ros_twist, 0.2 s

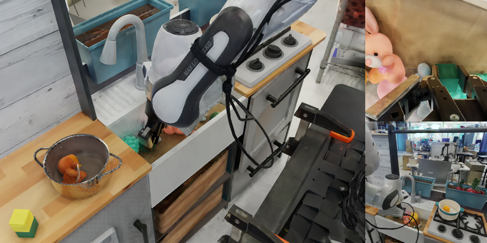R 678 -36 86, 17 12 -98, -17 98 9, 29. Camera 240 422 823, 41 -55 -72, -80 -60 0

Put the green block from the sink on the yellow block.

twist: {linear: {x: -0.002, y: 0.000, z: 0.002}, angular: {x: 0.00, y: 0.00, z: 0.00}}
gripper: {position: 0.000}
